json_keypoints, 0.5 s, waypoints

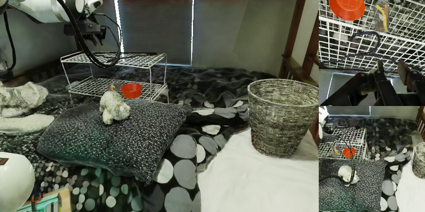R 361 656 439, 29 51 -81, -88 48 -1, 28. Camera 240 -366 617, 33 82 -47, 92 -40 -5
{"arm": {"points": [326.4, 595.1, 536.3, 382.6, 644.3, 439.3, 340.2, 667.6, 438.6]}}

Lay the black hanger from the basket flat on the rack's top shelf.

{"done": true}
